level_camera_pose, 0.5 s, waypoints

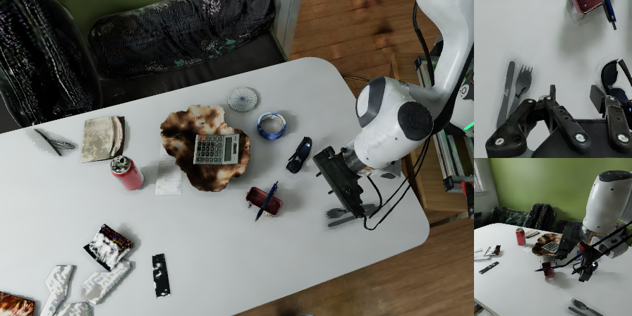R 242 784 327, -20 98 6, -51 -15 85, 54. Camera 881, 0 89 46, 100 0 0
R560696332480598506449485585054

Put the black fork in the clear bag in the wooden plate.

R579701317500600500476500597053
